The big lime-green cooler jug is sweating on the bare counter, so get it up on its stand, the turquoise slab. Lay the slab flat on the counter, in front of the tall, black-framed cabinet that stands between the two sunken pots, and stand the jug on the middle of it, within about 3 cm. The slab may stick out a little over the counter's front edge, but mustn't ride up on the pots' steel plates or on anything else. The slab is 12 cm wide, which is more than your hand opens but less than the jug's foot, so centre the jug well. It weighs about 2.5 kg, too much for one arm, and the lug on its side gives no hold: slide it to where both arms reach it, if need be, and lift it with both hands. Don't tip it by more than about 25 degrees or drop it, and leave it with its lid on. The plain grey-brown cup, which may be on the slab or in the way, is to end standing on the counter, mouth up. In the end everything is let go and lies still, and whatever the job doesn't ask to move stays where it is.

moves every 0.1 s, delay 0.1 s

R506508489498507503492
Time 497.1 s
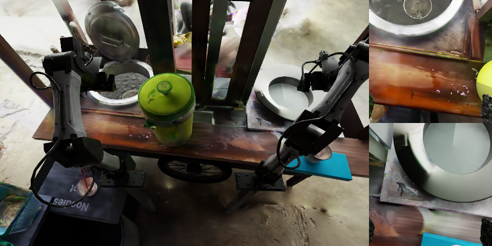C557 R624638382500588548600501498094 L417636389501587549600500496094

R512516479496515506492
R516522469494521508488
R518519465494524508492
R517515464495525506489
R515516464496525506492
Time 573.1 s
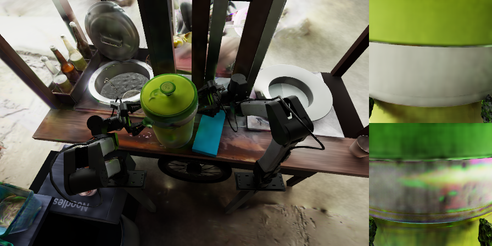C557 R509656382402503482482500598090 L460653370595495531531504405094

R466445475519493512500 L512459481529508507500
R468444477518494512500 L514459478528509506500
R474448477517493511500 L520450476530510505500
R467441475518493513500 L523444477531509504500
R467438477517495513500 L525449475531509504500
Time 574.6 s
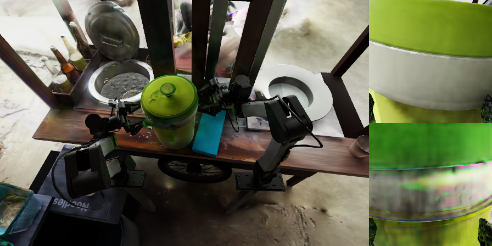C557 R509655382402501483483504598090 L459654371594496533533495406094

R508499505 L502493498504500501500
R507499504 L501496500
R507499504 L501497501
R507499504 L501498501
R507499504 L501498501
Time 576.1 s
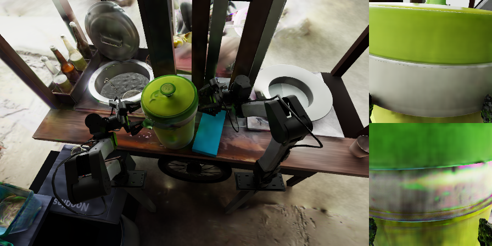C557 R511655383401501484484504599090 L459653370594496533533499405094

hold
hold
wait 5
R501501500 L497501498499497500500
R501501500500500498500 L494502497499494500500
R502504499499499497500 L493506496499492500500
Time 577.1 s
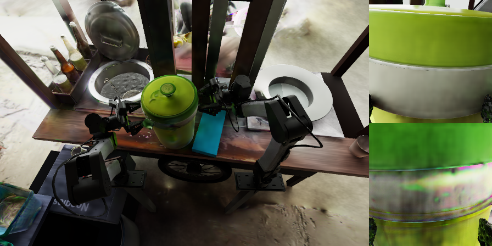C557 R511655383401501484484504599090 L460651369594496534534501406094

R501506498499499497500 L493514497496491499500
R501507497498499498500 L494519499493493499500
R501510497497498498500 L495524500491495498500
R500510497497498498500 L496527500491496499500
R500510497498497497500 L497529500491496499500
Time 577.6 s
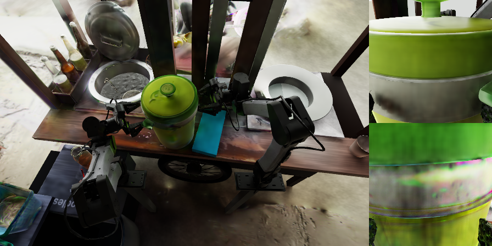C557 R511656383401503484484504599090 L459651368591495541541503409094

R500510497498497497500 L498526498493497499500
R499511496497497498500 L499526498493497500500
R500511494496497498500 L499524499493498499500
R500509494496497499500 L499521499494499499500
R500507495497497499500 L499519499495500499500
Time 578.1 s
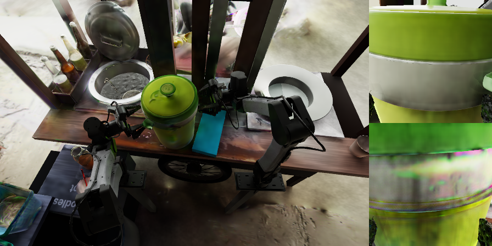C557 R511658384402505482482504598090 L458653367589496545545502411094

R500505495497498499500 L499518499495501500500
R500504496497498500500 L499517498495501500500
R500504496497498500500 L499516498495501500500
R500504496 L500514498496501500500
R500504497 L500509498
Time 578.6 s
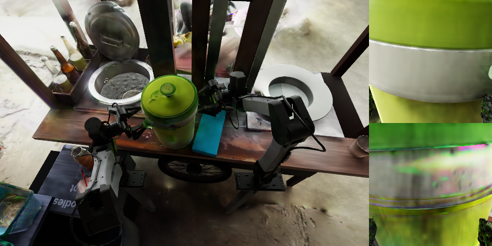C557 R511658383402505481481505598090 L458656368589497545545498411094

R500504498 L500504498
R499504498 L500502498
R499505499 L500501498
R500505499 L501500498
R500504500
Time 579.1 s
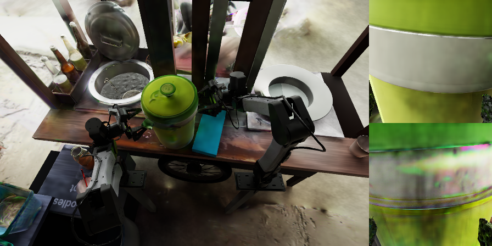C557 R511658383402505480481506598090 L458658367589498545545498411094

R500503500
hold
hold
hold
hold
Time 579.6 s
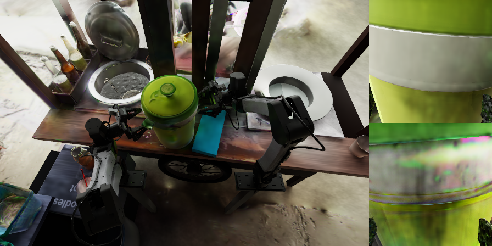C557 R511659383402505480481506598090 L458658367589498545545497411094

R495500500500499500500 L504498501501504500500
R490501500500497500500 L508497503501507500500
R487501500500496500500 L510496504501508500500
R485498499501496500500 L511491503504509500500
R487492500503496501500 L508486500508507501500
